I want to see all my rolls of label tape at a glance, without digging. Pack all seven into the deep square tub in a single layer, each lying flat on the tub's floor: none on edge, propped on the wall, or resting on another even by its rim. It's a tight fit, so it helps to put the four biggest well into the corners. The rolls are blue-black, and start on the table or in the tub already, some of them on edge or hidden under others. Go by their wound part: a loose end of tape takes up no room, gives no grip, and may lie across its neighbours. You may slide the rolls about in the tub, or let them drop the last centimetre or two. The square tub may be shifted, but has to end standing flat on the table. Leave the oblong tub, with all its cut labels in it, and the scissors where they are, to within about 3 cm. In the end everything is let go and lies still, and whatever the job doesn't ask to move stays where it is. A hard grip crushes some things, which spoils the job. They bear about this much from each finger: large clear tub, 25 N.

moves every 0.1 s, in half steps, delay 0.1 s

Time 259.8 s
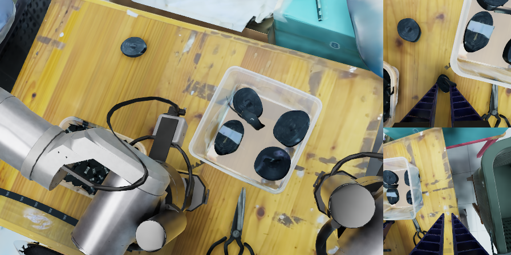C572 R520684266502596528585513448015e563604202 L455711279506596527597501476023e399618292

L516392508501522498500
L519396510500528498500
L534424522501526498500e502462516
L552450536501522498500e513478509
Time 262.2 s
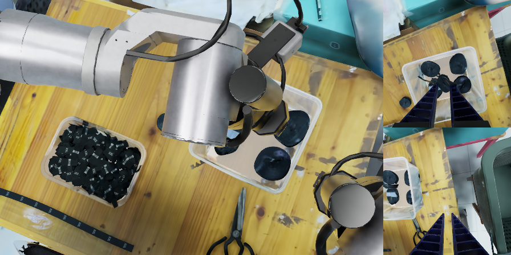C572 R520684266502596528585513448015e563604202 L491690303518596521575500434023e418605296

hold
hold
hold
L507526511
L511550520
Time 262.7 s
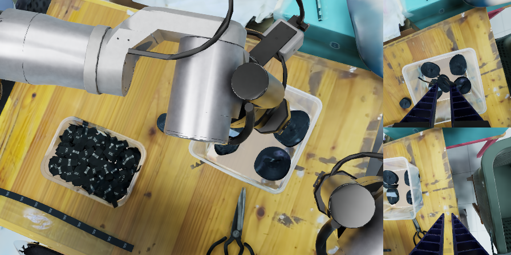C572 R520684266502596528585513448015e563604202 L492691304519596521575500433023e418605295

L502550518
L502542516
L503538514
L501536512
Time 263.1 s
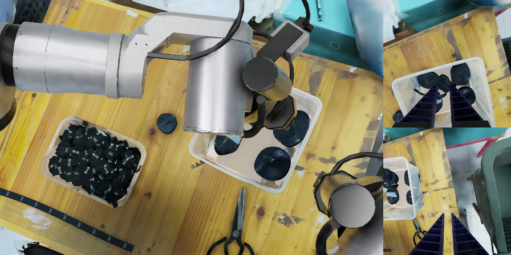C572 R520684266502596528585513448015e563604202 L494700307519596521575499433023e421609292

L500528510
L500524506
L497520503
L498518500
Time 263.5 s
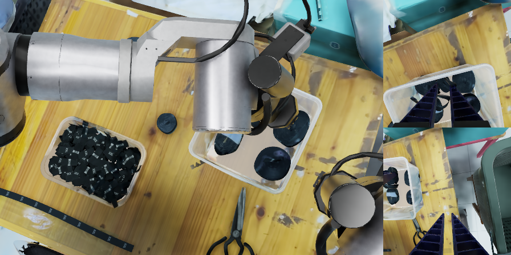C572 R520684266502596528585513448015e563604202 L494705308519596521575500434023e423612290

L498516500
L498514500
L498514500
L498512500
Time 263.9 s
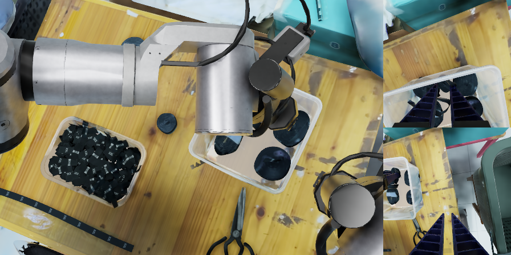C572 R520684266502596528585513448015e563604202 L494708308519596521575500434023e424613289

L498510500
L498506500500502500514
L498504500500502500506
hold
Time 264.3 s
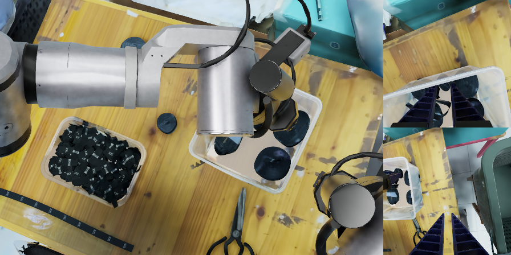C572 R520684266502596528585513448015e563604202 L495709308519596520574499433029e424614288

hold
hold
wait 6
L486458503500506500500
L474418504502510500500
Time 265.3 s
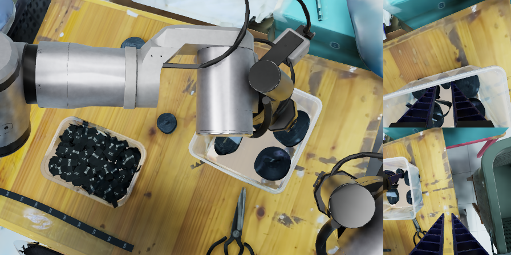C572 R520684266502596528585513448015e563604202 L493708309519596520574500433029e422613290

L467408508503518495500
L459420502502524493500
L446448515503520495500
L447468519501520496500
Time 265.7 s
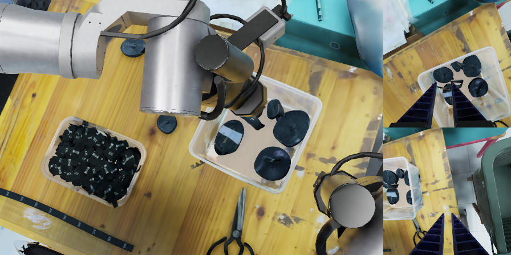C572 R520684266502596528585513448015e563604202 L484693312523595520565500424029e408605298

L458484514500512498500e444498506
L459494518501510498506e447504501
L449504525501512496506
L438508534501510498500
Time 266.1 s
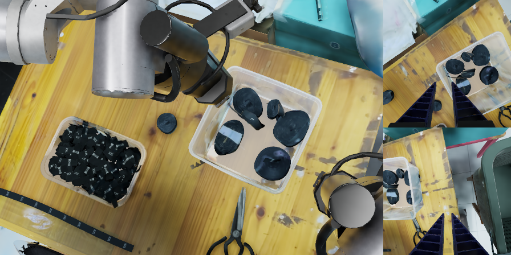C572 R520684266502596528585513448015e563604202 L474690316527595518557500418032e396603300

L463504517500506498500
L464506519500508498506
L453512526501512496506
L439516536501510498500
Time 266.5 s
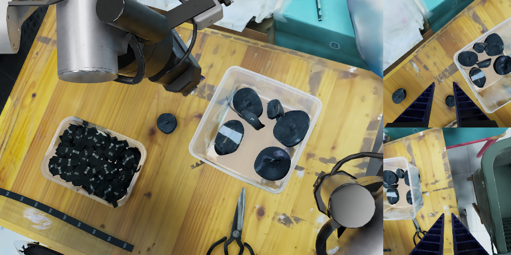C572 R520684266502596528585513448015e563604202 L464692322530594517550499414038e386601300

L440518533500510498505
L441516535501510498505
L439518536502510500500e457506486
L439518536501510498505e463510484
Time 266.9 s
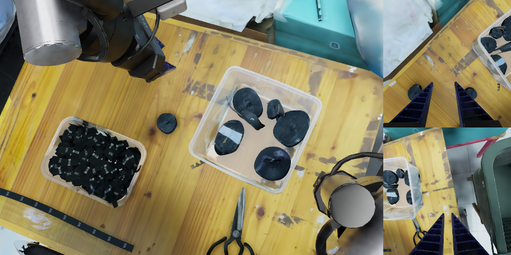C572 R520684266502596528585513448015e563604202 L452695329533593515542500409043e376600298

L441516537501508496505
L445514536501508498500
L466508523
L472506519500504500505
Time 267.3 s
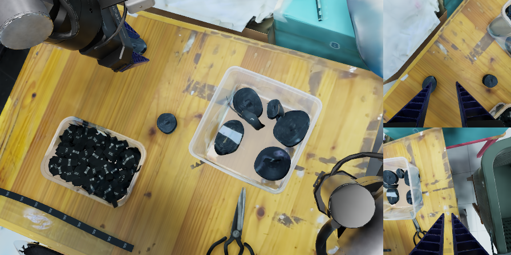C572 R520684266502596528585513448015e563604202 L440699336535593513535500406048e370601295

L475506516500506498505
L472506521501504498500
L479504515
L483502513500502500500
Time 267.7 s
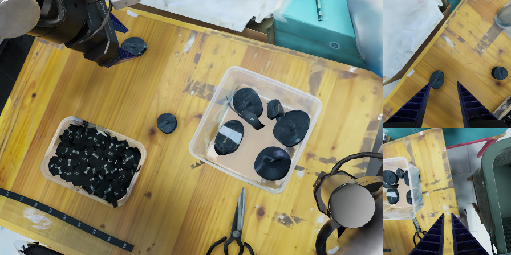C572 R520684266502596528585513448015e563604202 L435700339537592512531500405052e368601294

L486502512
L490502509500502500500
L491502506
L491502504
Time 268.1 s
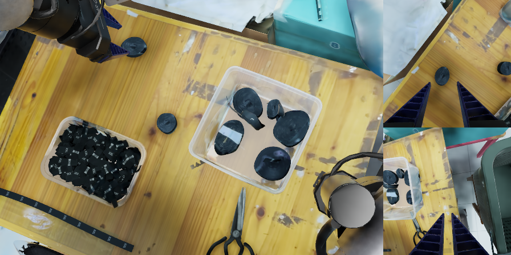C572 R520684266502596528585513448015e563604202 L432701341537592511529500404052e368602294

L491502504500502498500
L493502504
L497500505
L502498501
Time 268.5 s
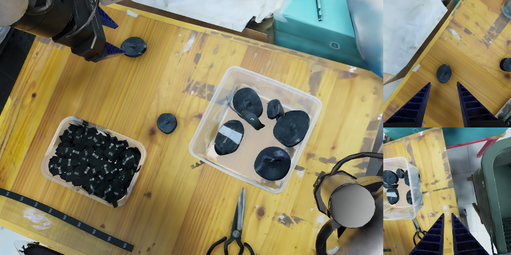C572 R520684266502596528585513448015e563604202 L430702342537592511528500404052e367602293

L504498501
L504498501
L504498501
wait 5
L502518501
L506532500
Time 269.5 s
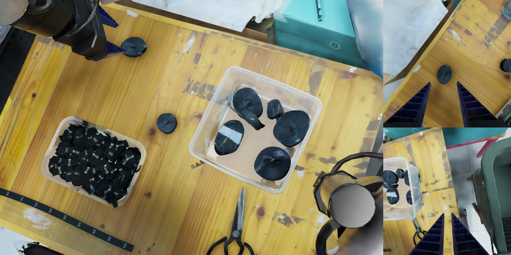C572 R520684266502596528585513448015e563604202 L430702342538592511528500404052e368603293

L506534500
L502526501
L500522500
L500520500
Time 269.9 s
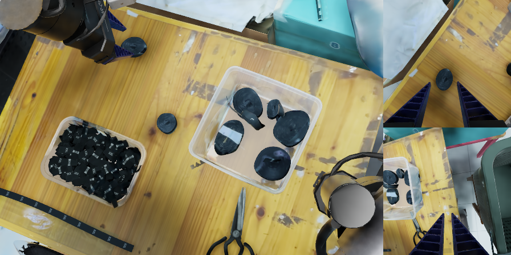C572 R520684266502596528585513448015e563604202 L432707343538592511528500404052e371606293

L500518500
L500516500
L500514500
L500514498
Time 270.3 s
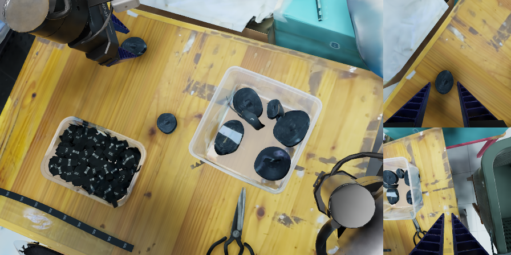C572 R520684266502596528585513448015e563604202 L433710343538592511529499404052e373608293

L498510499
L498508499
L498508500
L500506498500500500476
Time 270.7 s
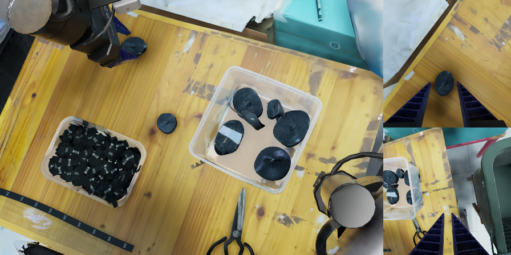C572 R520684266502596528585513448015e563604202 L433712343538592511529499404052e374609293

L498504499500500500476
L498502499502500500486
L500502500500500500494
L500502498500502502494
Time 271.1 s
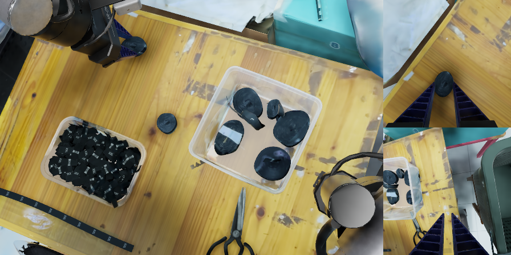C572 R520684266502596528585513448015e563604202 L433712343538592511529500404035e374610293

L498502499500500502494
L500500498500500500504
hold
hold
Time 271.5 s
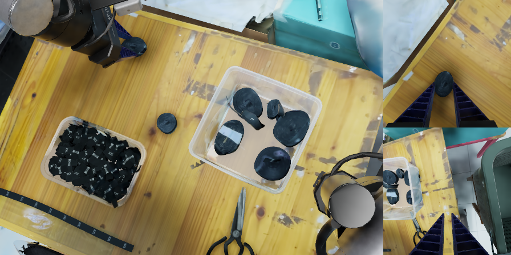C572 R520684266502596528585513448015e563604202 L433712343538592511529500404035e373609293

hold
L517470485500492500500
L534438469500484500500
L555438457501484498500
L556458453500484500500
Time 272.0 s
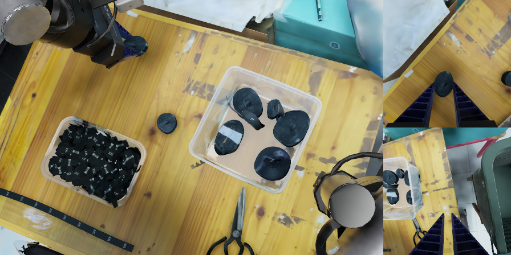C572 R520684266502596528585513448015e563604202 L436705339536592515538500408035e371605294

L553470448500484500500
L534480471502490500500
L534480469500490500500
L540474463500482500500
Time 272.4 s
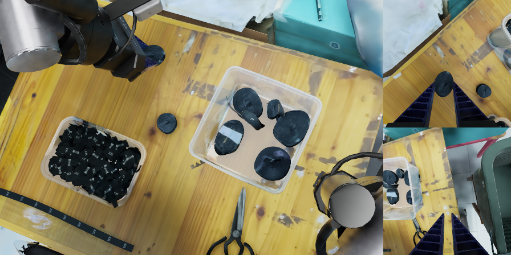C572 R520684266502596528585513448015e563604202 L445700332534592520549500413035e371602295

L558466451500482498500
L536476470500490498500
L538478472500490498500e516518500
L543478465500480500500e529526499
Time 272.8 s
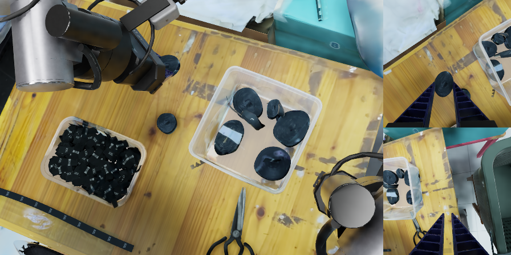C572 R520684266502596528585513448015e563604202 L452695325531592523559500419035e374603296

L560474450500480498500
L534484471500490500500
L538488472502490500500
L544492462502482500500
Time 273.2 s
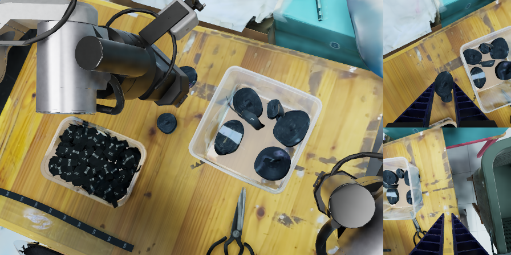C572 R520684266502596528585513448015e563604202 L461691318528592527569500428035e380607296

L563492445500484498500
L534496471500490500500
L534498473500488500500
L543500465500480502500
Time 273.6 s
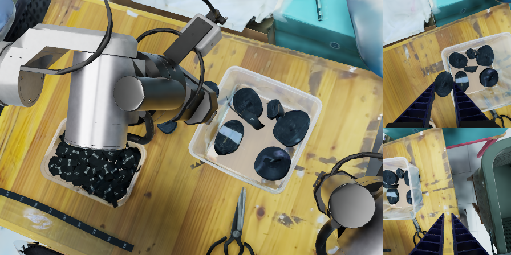C572 R520684266502596528585513448015e563604202 L469690310525592530577500436035e390612296

L554498452500484500500
L533498473500490500500e542524486
L526500479500490500500e535522483
L526500479500488500500
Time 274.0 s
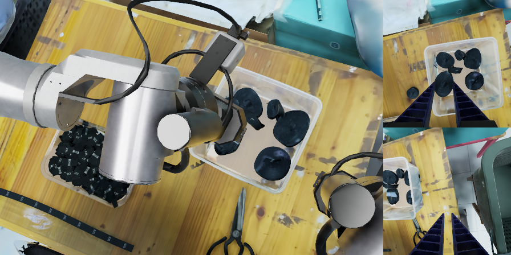C572 R520684266502596528585513448015e563604202 L478690302522592532583500445035e401616293

L527500477500490500500
L519498487502492501500
L516498488500494502500
L512500491
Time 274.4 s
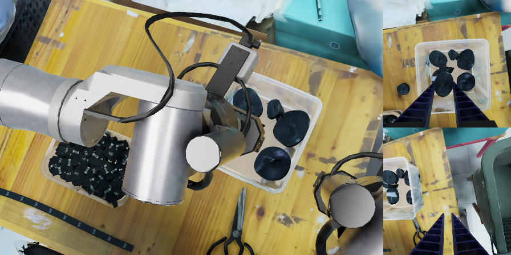C572 R520684266502596528585513448015e563604202 L482690298519592534587500451035e407619291

L511500493500496500500
L511498493502494500500
L511498493
L508500492500496500500
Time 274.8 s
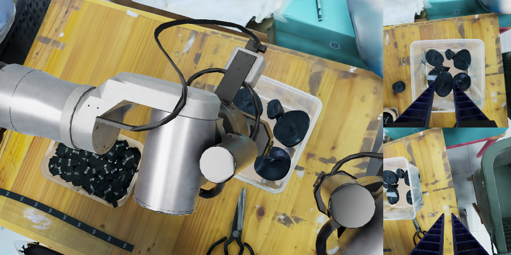C572 R520684266502596528585513448015e563604202 L485690296519592535588500453035e410620290

L507500496
L506500499
hold
hold
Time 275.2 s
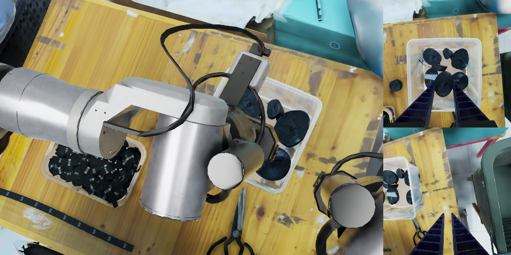C572 R520684266502596528585513448015e563604202 L486690295518592534589499455035e412620289

hold
L502528508
L505552511
L500550506
L501540504
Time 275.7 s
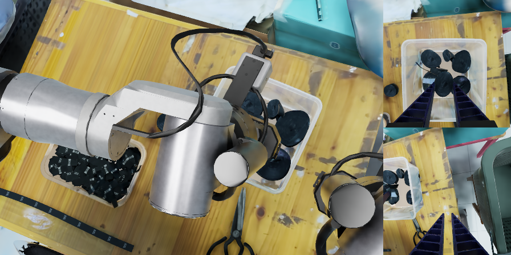C572 R520684266502596528585513448015e563604202 L487696297518592535589500455035e412622288

L501538504
L499536504
L501526504
L500522502
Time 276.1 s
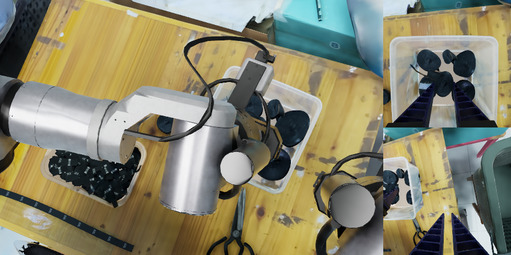C572 R520684266502596528585513448015e563604202 L487703298518592535589500455035e413624286

L500518500
L500516498
L501514498
L500516498
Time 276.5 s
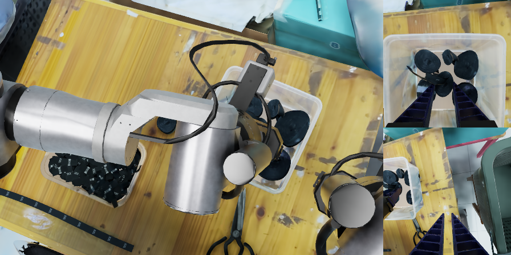C572 R520684266502596528585513448015e563604202 L487707298518592535589500455035e413625285

L500514498
L500510498
L500508498
L500504500500502500514
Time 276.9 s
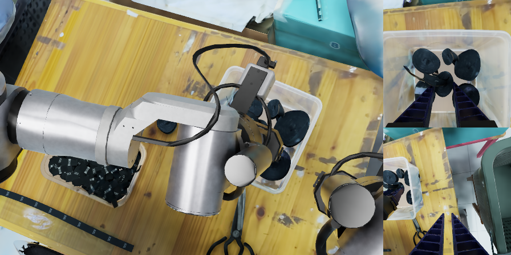C572 R520684266502596528585513448015e563604202 L487709298518592535589500455035e413626284

L500502498500502500506
hold
hold
hold
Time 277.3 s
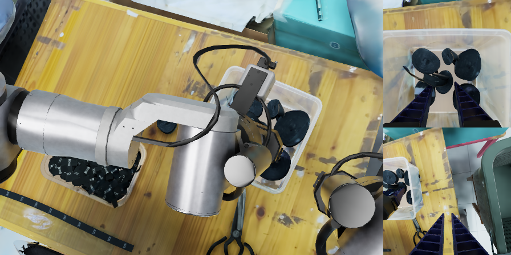C572 R520684266502596528585513448015e563604202 L487709298518592535589500455042e413626284

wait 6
L490462502497506503500
L478424503493512506500
L466408513490518509500
L451414510486522512500
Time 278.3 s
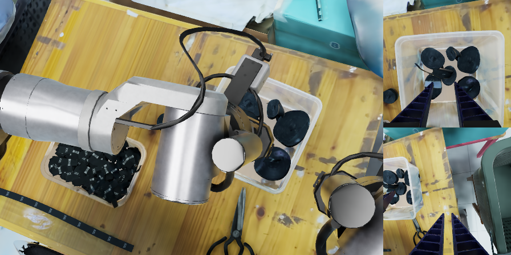C572 R520684266502596528585513448015e563604202 L483700298516594530586501449041e409621288

L444432516488520509500
L446452513489520507500
L455470511493514506500e464486511
L451486512493512506508e462492505
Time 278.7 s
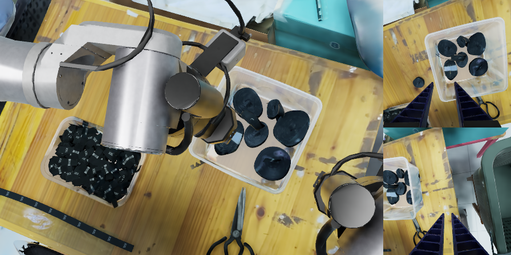C572 R520684266502596528585513448015e563604202 L471688300513597519577502436041e400613295

L438500509490514509508
L443502512492512508506
L453516510491512506500
L453530510491514506500
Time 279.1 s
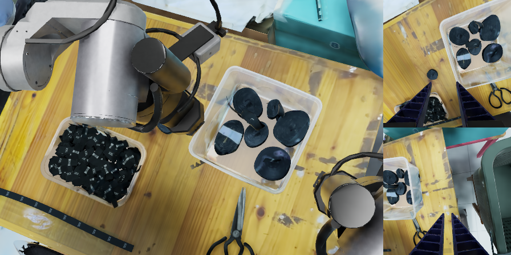C572 R520684266502596528585513448015e563604202 L460688302509599512570502429049e392611296

L453534510491510506500
L467532506493508506500
L477530506495506505500
L482526502495504503500
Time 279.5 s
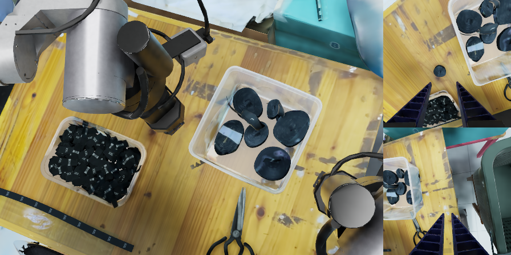C572 R520684266502596528585513448015e563604202 L452695304506600506564501423049e387612296

L486522501497504503500
L488518501497504503500
L490514502
L492512502499502502500
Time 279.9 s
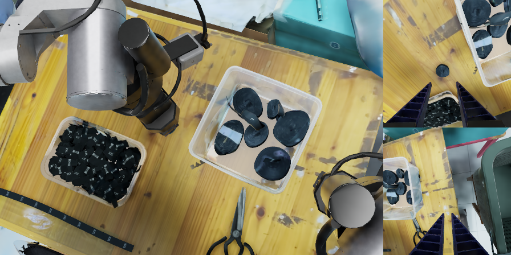C572 R520684266502596528585513448015e563604202 L449699305505600504561500421049e386613295

L492512500
L494512500499502502500e499512494
L492512502
L496506501498500500500
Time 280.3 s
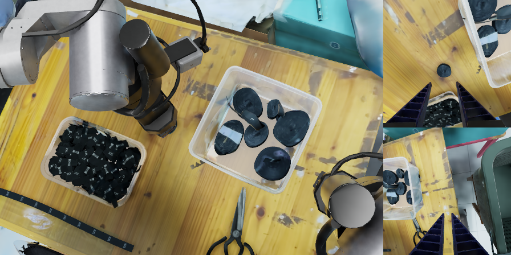C572 R520684266502596528585513448015e563604202 L448701305503600503560501420049e386614294

hold
hold
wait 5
L500518500
L502532500
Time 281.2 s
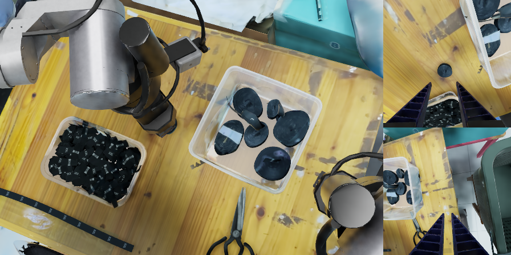C572 R520684266502596528585513448015e563604202 L448702305503600502560500420049e386615294

L497536497
L498526499
L498522499
L498518500
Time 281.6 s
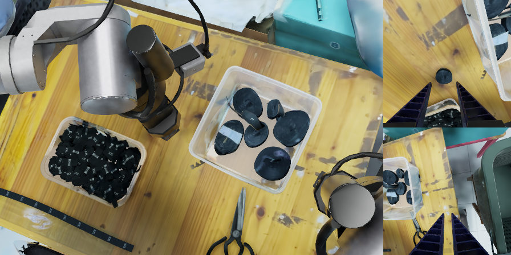C572 R520684266502596528585513448015e563604202 L448708305503600502560500420049e388617293

L498516499
L498514500
L500514498
L498514499
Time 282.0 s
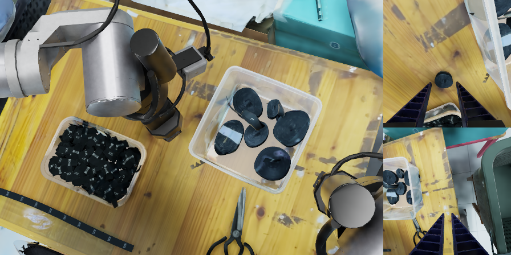C572 R520684266502596528585513448015e563604202 L448711305503600502560500420049e388618292

L498512499
L498510500
L498506500500502500478
L498502499500502500478
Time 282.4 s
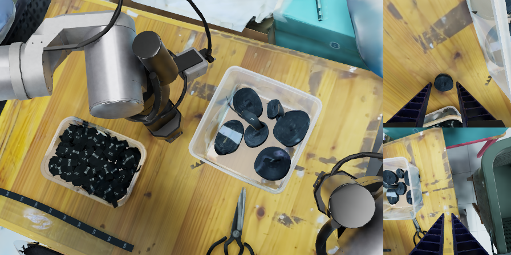C572 R520684266502596528585513448015e563604202 L448713305503600502560500420045e389619291

L498502499500500502487
L498502499500500502494
L498500499500500500494
L498500500500500500494
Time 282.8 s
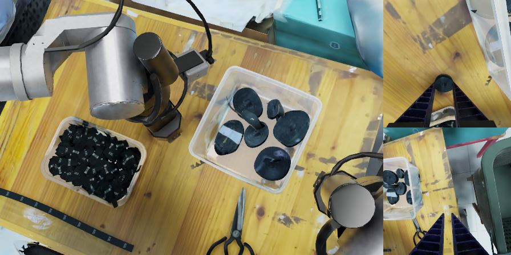C572 R520684266502596528585513448015e563604202 L448713305503600502559500420033e389619291

L500500500500500500504
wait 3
L511458495500492500500
L520416491500486500500
L540398488501480498500
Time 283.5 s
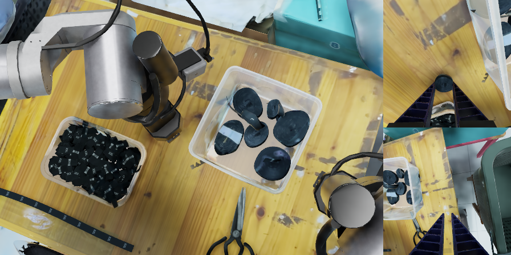C572 R520684266502596528585513448015e563604202 L448708303502600502563500422033e389618292

L547404482500474500500
L560424475500474498500
L569442472501476498500
L568474467500480500500
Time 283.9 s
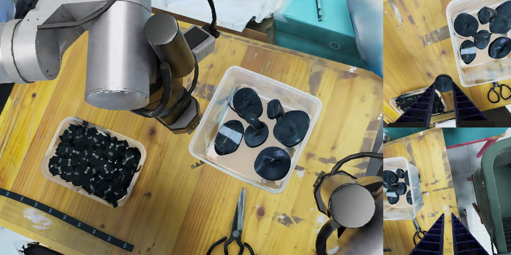C572 R520684266502596528585513448015e563604202 L459690299502600503577500436033e395614295

L567494471500484500500
L554504476500484500500
L532504486500490500500
L524504488500494500500
